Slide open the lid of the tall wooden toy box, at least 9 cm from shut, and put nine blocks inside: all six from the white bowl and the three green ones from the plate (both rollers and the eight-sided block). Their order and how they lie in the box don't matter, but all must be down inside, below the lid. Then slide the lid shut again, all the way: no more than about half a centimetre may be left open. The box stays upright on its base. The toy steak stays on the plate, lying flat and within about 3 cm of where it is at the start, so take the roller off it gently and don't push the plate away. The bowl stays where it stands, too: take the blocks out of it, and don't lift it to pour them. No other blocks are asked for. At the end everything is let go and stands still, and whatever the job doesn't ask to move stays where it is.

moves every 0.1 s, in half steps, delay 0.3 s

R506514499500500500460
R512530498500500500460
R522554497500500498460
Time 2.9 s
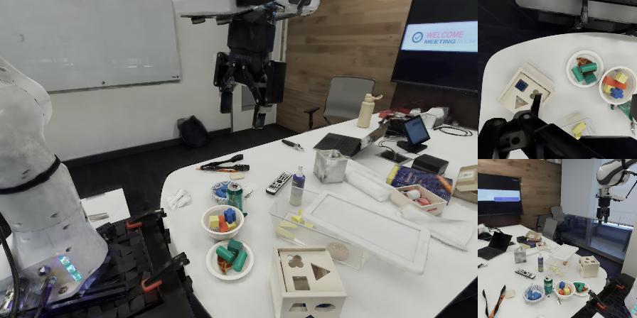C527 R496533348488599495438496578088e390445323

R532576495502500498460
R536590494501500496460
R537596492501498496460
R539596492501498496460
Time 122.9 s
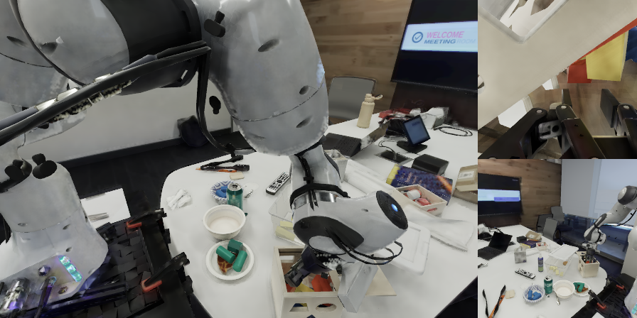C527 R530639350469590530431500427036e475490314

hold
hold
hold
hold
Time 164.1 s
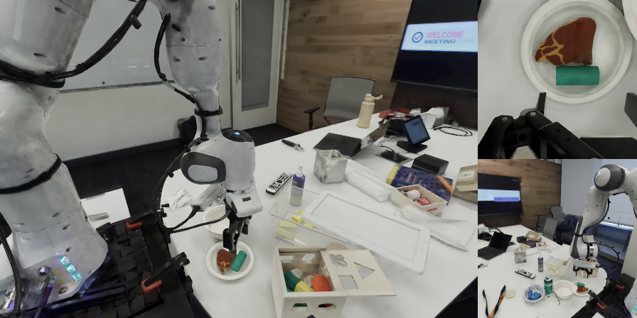C527 R496636375500600500541500591080e458470366

R510584500
R512578500
R514556502
R517536503
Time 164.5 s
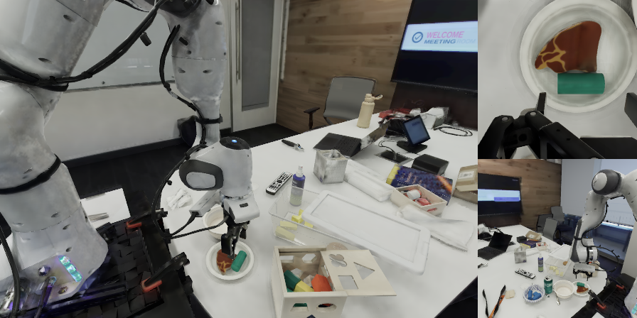C527 R495643375500600499542501591080e462476366

R517518505
R515510506
R515506506
R513506504
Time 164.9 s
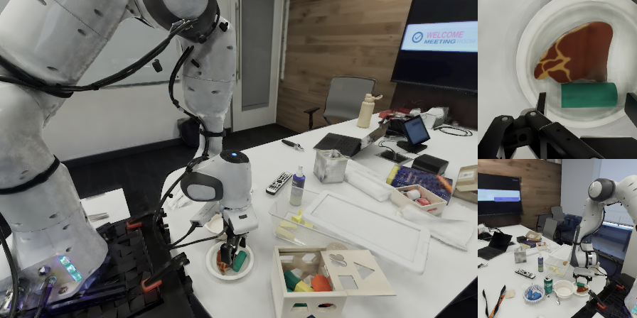C527 R495650374500600499543501590080e467482366

R511516502
R506524501
R502528500
R500528500
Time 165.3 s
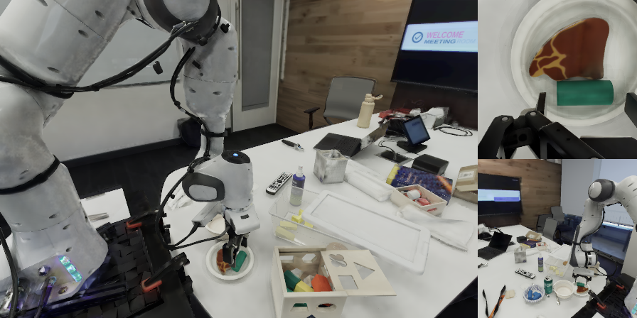C527 R496650375501600500542500591080e468483366

R500520500500498500460
R500512502500498500460
R502506502500498500460
R502502502500498500460
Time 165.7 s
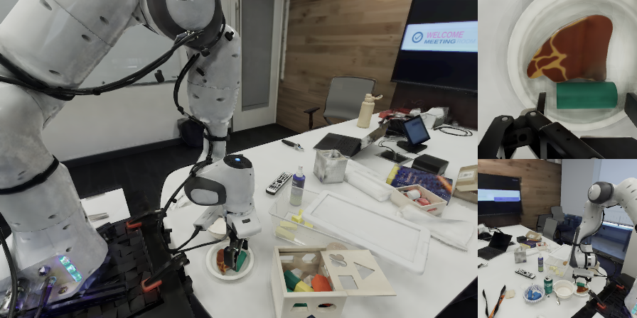C527 R496653375500600500542500591076e470485366

R502502502500498500460
R500502502500498500460
R500502500500500500460
hold
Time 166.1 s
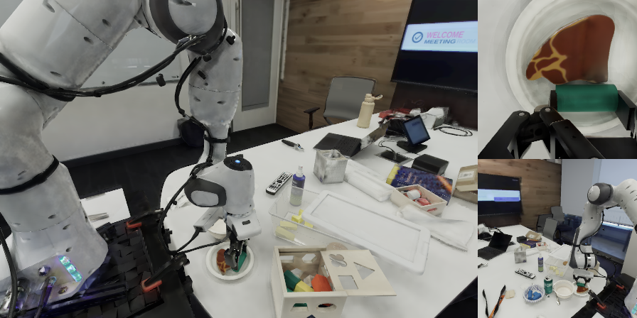C527 R496654375500600500542500591060e470486366

hold
hold
hold
R495492497
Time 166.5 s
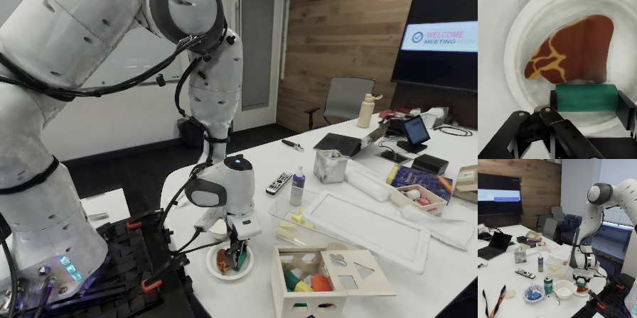C527 R496654375500600500541500591060e470486366

R491482495
R491462495
R489442496
R489414496
R487392496
R483376497498494502490
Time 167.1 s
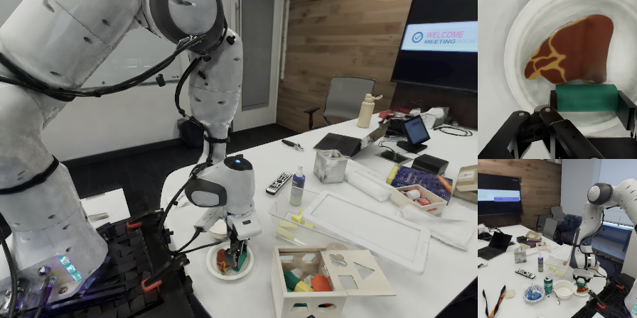C527 R497653375500600500542500591060e470485365

R478368499499490504490
R478366499499484504490
R477368497501480504490
R488374490501476504490
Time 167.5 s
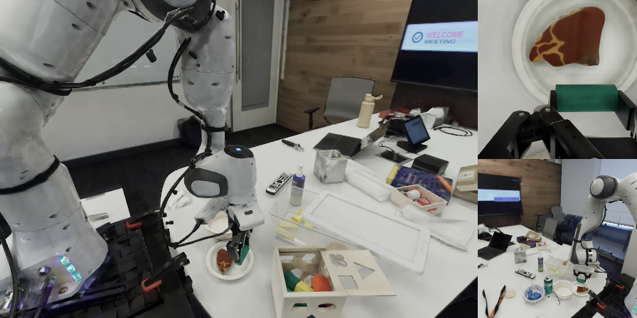C527 R499642374502600499540500592060e462475366

R497382482503474506490
R514396472503474506490
R525408466503472506490
R536424460503472504490
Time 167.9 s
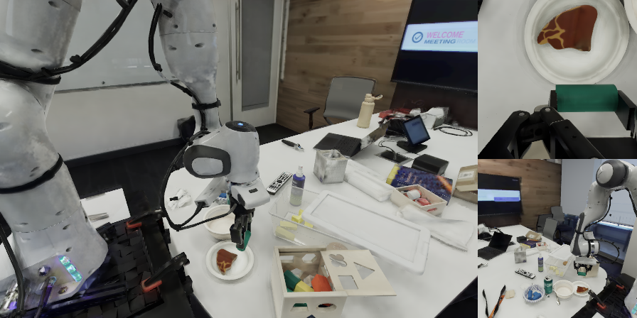C527 R501627373502600498530501595060e451464365

R544436459503472504490
R555450461503472504490
R563458460505472505490
R568464457505472505490
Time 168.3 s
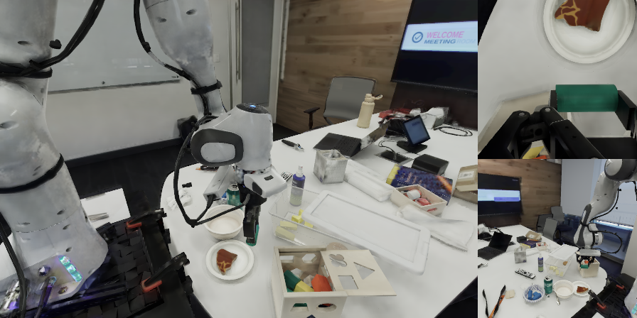C527 R507617366502600498518502598060e446458359

R572470456503472506490
R574476456503470504490
R574484458503470504490
R551492474503478504490
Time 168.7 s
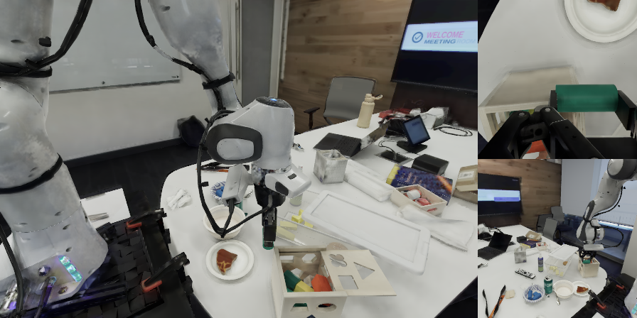C527 R518612358501600499506501600060e447457355

R547496478503482504490
R544498485503484504490
R543498487503486504490
R541496488503488506490
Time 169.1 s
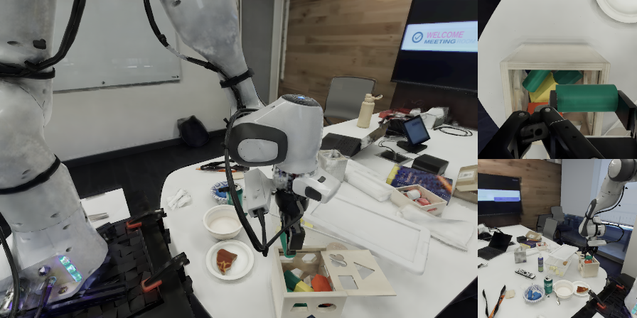C527 R527610351502600499495501600060e450458351

R535496490503492506490
R530496495503494504490
R524496500503494504490
R517496505503494504490
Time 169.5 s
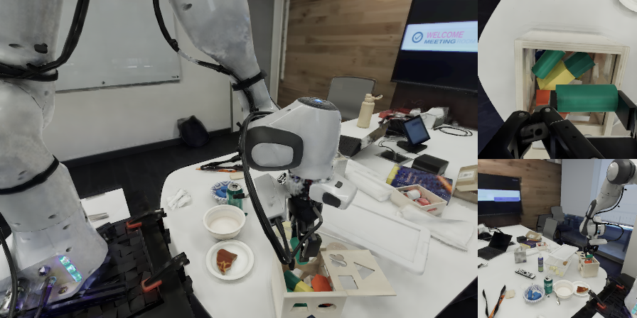C527 R533611346501600499491501600060e454461350

R515494506503496504490
R515494504503496504490
R515492504503496504490
R513492504503496504490
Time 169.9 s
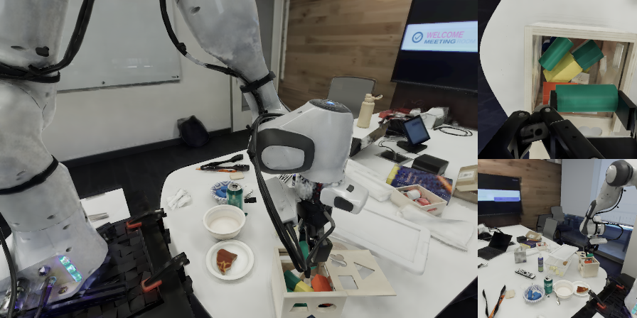C527 R536611345501600498490502600060e456462350

R509492507503496504490
R504492510505496503490
R502492512505496503490
R500492512505496503490
